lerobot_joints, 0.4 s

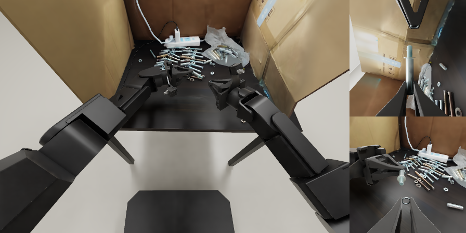R joints -11 25 27 -100 -28 5 24, 583 -107 148, 80 53 -29, 56 -83 0, 12. L joints 40 -8 -45 44 -46 8 57, 655 -37 131, 20 -98 7, -21 -11 -97, 10. Torso joints 60. Base. Camera 220 25 555, 50 0 -87, -1 -100 0
{"right_j1.pos": -10.9, "right_j2.pos": 25.3, "right_j3.pos": 27.3, "right_j4.pos": -99.6, "right_j5.pos": -28.3, "right_j6.pos": 4.8, "right_j7.pos": 23.9, "right_grip.pos": 12, "left_j1.pos": 39.5, "left_j2.pos": -8.2, "left_j3.pos": -45.0, "left_j4.pos": 44.3, "left_j5.pos": -45.5, "left_j6.pos": 7.8, "left_j7.pos": 57.2, "left_grip.pos": 10, "t1.pos": 60.0, "forward.pos": 0.0, "left.pos": 0.0, "turn_left.pos": 0.0}

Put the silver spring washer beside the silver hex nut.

{"right_j1.pos": -14.2, "right_j2.pos": 25.0, "right_j3.pos": 27.1, "right_j4.pos": -93.8, "right_j5.pos": -29.6, "right_j6.pos": 3.6, "right_j7.pos": 28.6, "right_grip.pos": 0, "left_j1.pos": 39.6, "left_j2.pos": -8.3, "left_j3.pos": -45.0, "left_j4.pos": 44.8, "left_j5.pos": -45.4, "left_j6.pos": 7.4, "left_j7.pos": 56.8, "left_grip.pos": 0, "t1.pos": 60.0, "forward.pos": -0.1, "left.pos": 0.0, "turn_left.pos": 0.0}
